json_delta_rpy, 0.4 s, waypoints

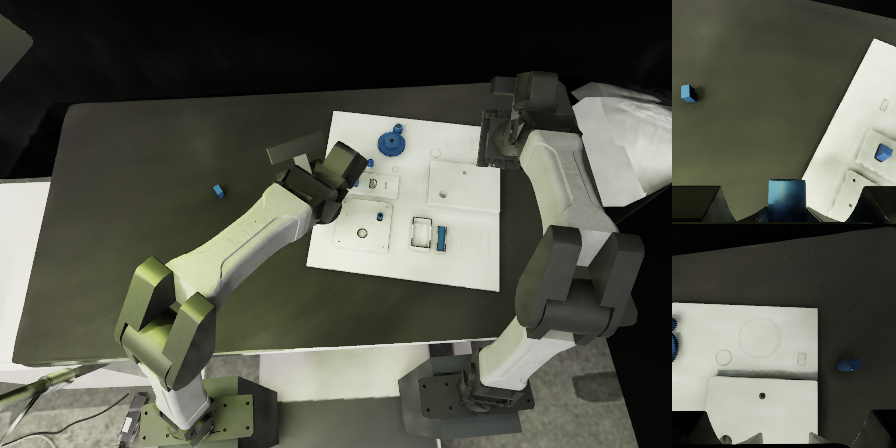R 407 -341 109, 51 -9 -85, -18 -98 0, 40. L 349 23 98, 59 20 -78, 29 -96 -3, 30. Camera -20 -8 877, 40 -2 -92, -9 -100 -1

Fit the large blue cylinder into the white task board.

{"right": {"position": {"x": 25.6, "y": -84.4, "z": -22.1}, "rotation": {"roll": 0.1, "pitch": 1.1, "yaw": -11.2}}, "left": {"position": {"x": -31.8, "y": -169.8, "z": 0.8}, "rotation": {"roll": -2.0, "pitch": 0.9, "yaw": -23.0}, "grip": 0.00}}
